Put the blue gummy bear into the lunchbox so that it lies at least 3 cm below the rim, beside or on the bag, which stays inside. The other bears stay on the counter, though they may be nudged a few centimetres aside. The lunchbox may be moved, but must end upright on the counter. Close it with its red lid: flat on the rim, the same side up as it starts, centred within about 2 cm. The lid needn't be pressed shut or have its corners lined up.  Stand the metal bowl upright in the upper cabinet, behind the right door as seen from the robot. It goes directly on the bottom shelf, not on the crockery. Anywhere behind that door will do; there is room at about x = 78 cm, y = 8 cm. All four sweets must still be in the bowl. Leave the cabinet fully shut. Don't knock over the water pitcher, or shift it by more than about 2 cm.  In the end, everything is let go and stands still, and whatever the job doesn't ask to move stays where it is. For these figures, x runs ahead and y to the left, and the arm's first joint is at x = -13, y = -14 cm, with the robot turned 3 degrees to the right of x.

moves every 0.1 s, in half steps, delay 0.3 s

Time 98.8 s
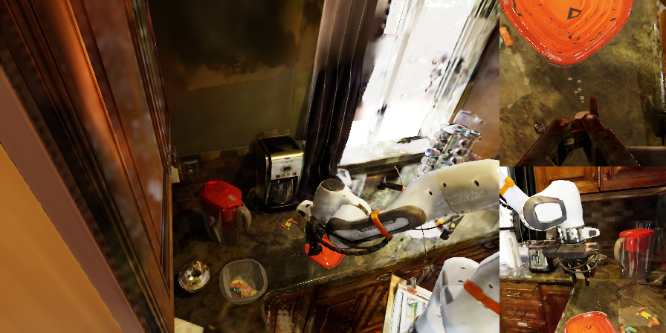C534 R560707412494600505511506401045e641583341

R525554646494446493491
R521548627496454493500
R511534592497466495500
R505522565495476497500
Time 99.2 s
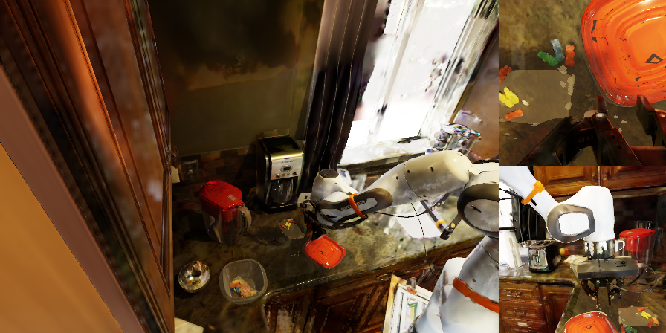C534 R568715435498600502541503409032e630586352

R498510537496486499500
R497500521496492501500
R496496511496494501500
R497494505
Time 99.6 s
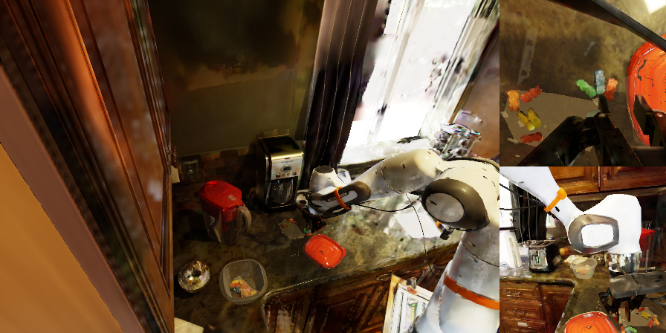C534 R570720446501600502553501415029e622589360

R499494504
R498496502
R499496504
R501498504
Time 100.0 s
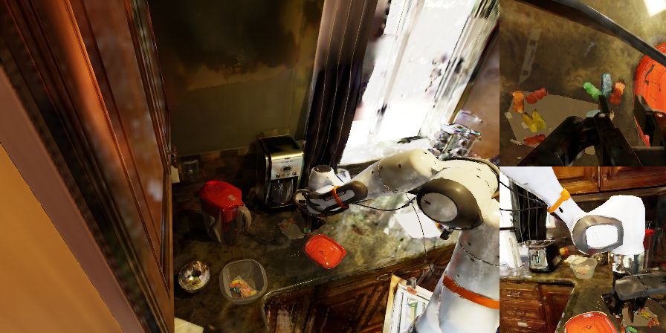C534 R570720447501600501555501416029e621590361

hold
hold
hold
hold
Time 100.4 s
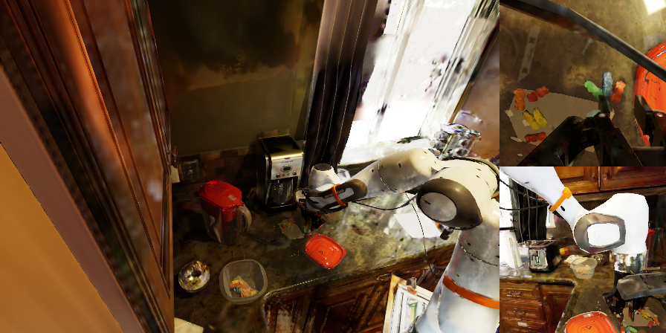C534 R570720447500600500556500417029e621590361

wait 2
R509514512500496500496
R517524523500492500500
R522532532500490500500
R517528529502492502500
R508530525502494502500
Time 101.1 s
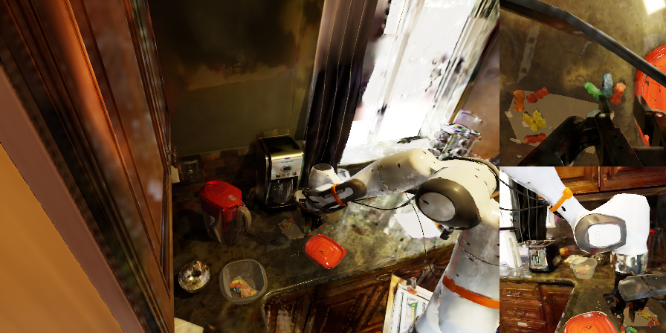C534 R571721448500600499557499418024e621590362

R500528518
R495528513
R494526512
R494524512505498503500
